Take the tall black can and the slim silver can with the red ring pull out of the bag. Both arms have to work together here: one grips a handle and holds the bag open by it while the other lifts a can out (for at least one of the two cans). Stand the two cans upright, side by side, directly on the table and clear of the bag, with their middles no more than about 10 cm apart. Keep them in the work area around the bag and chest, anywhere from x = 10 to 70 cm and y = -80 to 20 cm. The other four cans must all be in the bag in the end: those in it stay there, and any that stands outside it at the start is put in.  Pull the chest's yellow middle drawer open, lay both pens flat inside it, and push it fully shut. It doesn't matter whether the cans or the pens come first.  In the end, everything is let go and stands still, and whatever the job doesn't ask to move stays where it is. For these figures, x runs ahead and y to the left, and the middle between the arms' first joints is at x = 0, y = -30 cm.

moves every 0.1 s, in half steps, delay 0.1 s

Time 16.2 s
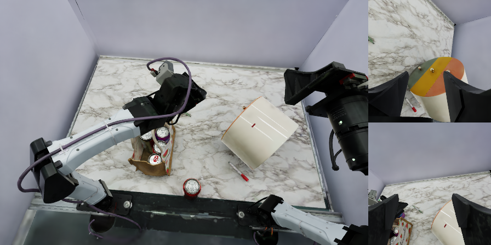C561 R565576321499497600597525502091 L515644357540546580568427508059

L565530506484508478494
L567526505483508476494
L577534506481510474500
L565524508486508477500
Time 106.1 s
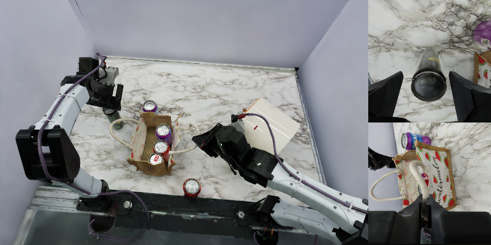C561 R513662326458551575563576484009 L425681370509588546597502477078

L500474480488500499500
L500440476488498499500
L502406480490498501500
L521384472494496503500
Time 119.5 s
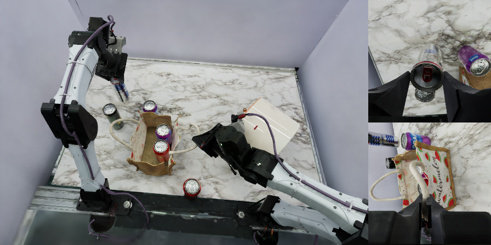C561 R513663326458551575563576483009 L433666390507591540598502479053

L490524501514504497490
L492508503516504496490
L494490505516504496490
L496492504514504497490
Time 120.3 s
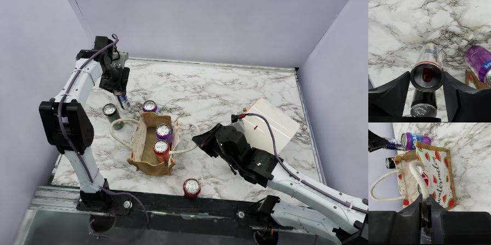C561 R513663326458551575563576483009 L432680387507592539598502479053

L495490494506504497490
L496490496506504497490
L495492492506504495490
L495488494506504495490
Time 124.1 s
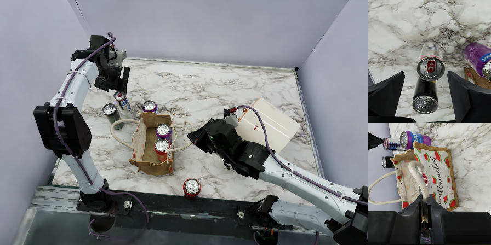C561 R508661328461555573570570485009 L431673386509590542597501477073

R472484503498502478500 L499442492490500501518
R456476504500502480500 L498432504496500500513
R468480505499502486500 L498452502
R488488503499504492500 L499476492494500501500
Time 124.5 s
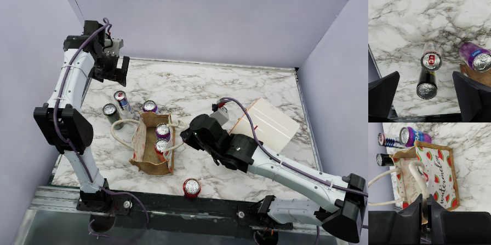C561 R501658328465560572577562486009 L431661388509589544597502477090

R506494503500506496500 L498502484490500501500
R508494503502506498532 L499512488490500499500
R509494505502506498532 L497508494492500501500
R506494503502506498525 L498508498494500501500
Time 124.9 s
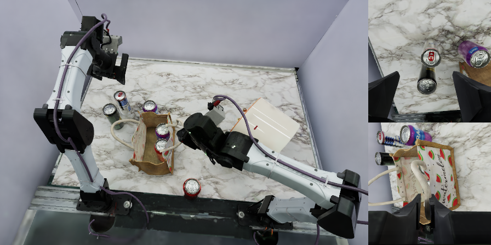C561 R500658329467561572579560486027 L431659387509590543597502477090

R504494502 L498506500
R500494502
L498496500
L500494502
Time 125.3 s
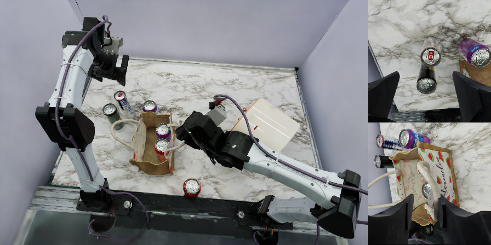C561 R501657329469560573579559484040 L431661386509591540597501477090

R508490481498500498500 L500496502
R521482466496502496500
R523460447498498496500
R524438435502496496500
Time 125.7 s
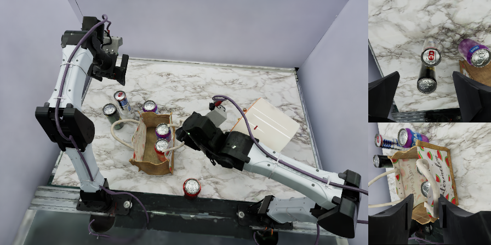C561 R501657327470562573580558483040 L431660387509591541597501477090

R523440447
R505446453508484495505
R492464461509472491505
R486486459513460485508
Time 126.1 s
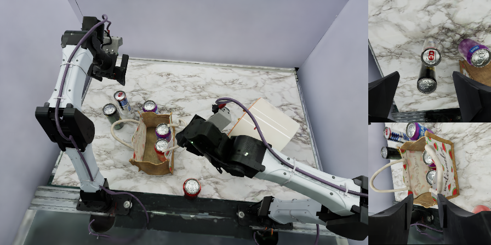C561 R502647319467560573580558488043 L431660387509591541597501477090

R487496455514452482505
R493508454516446482508
R497518452516442482505
R499532452516440480509
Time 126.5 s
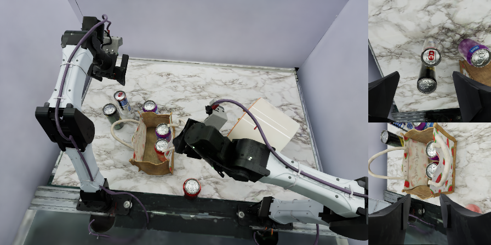C561 R501646315459559570585552506052 L431660387509591541597501477090

R495536450516440480506
R493540452516438480510
R495540452516438482506
R497538452516438482509
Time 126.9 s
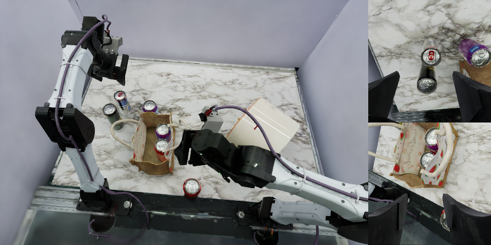C561 R502651309450560563586541529062 L431660387509591541597501477090

R497536452517438484506
R497536454517438484508
R497538452517436484505
R499540452516436482506
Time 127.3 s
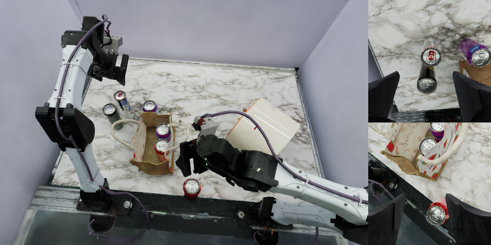C561 R503656304443561554580530552071 L431660387509591541597501477090

R499540452517436484500
R499540452517436484506
R501540452517436484500
R501540452515436484506
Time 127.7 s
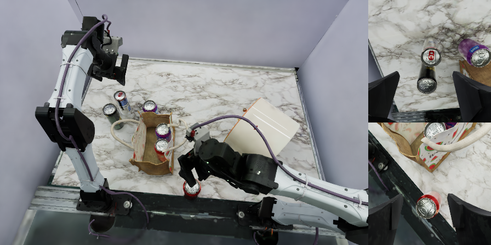C561 R504662300437565543568518571077 L431660387509591541597501477090

R501540450515436484500
R500532460511450491500
R502532460509452491500
R502532462507456491500
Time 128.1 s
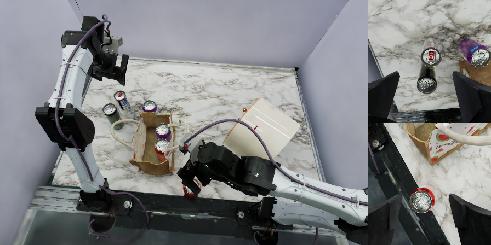C561 R505666295435568533552508585082 L431660387509591541597501477090

R502530462507458491500
R503528466505464493500
R505528467503468494509
R507530469501470494509
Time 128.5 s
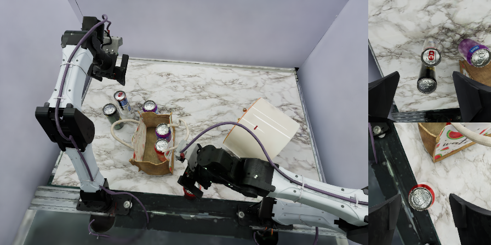C561 R505668293434570528540502592083 L431660387509591541597501477090

R507530467501470492506
R507532465501470492500
R508534463501468492500
R509532467499474492500
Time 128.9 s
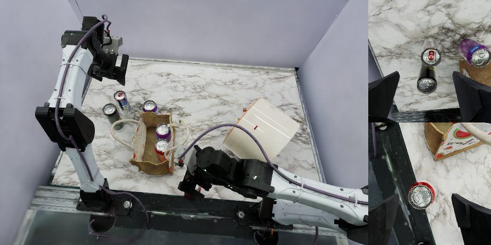C561 R505669291433571524532498595090 L431660387509591541597501477090

R507530473497478494500
R506522477496484496500
R504522478494486499500
R506522479494488499500
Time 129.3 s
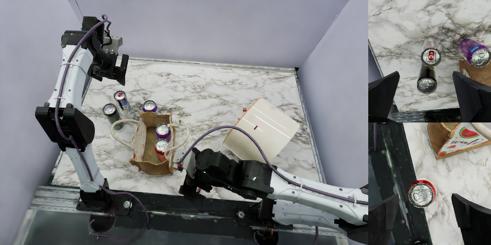C561 R506671290434572522527496596090 L431660387509591541597501477090

R506522479494488499500
R504516481496490498500
R499504488498492502500
R497496494
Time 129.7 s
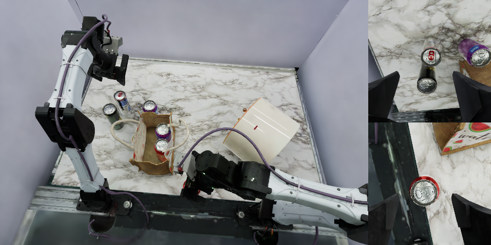C561 R507674288435574518523497597090 L431660387509591541597501477090

R498496496
R496496500
R496496502
R496498502
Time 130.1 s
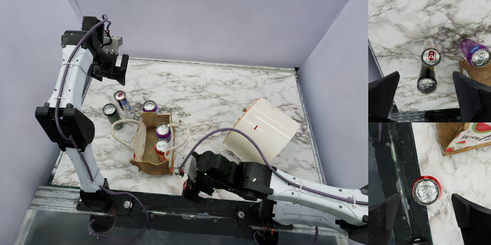C561 R507674287434573516521498598090 L431660387509591541597501477090

R496498502
R496498502
hold
hold
hold
